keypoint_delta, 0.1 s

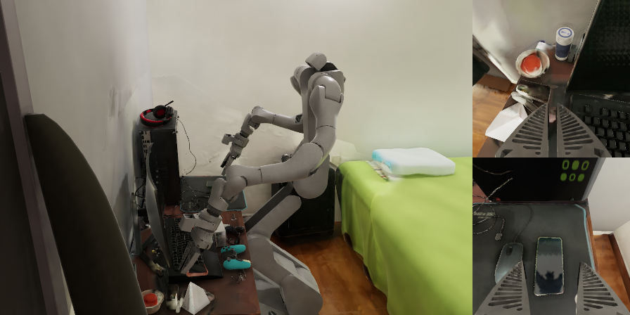R -77 898 2257, -49 87 0, -7 -4 100, 99. L -194 910 1300, -46 87 -17, -36 -1 93, 13. Camera 1007, 0 34 94, 100 0 0

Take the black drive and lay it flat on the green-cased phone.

R500500500500500496500500505 L532473509482484478472484502
